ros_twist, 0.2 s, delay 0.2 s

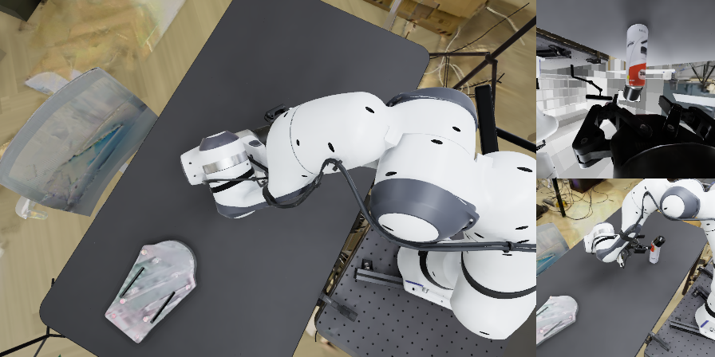R 459 -123 164, -51 -82 -25, 85 -53 -1, 87. Camera 382 203 973, 11 -17 -98, -84 -55 0

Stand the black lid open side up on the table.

twist: {linear: {x: 0.000, y: -0.020, z: -0.011}, angular: {x: -0.20, y: -0.06, z: -0.24}}
gripper: {position: 0.087}
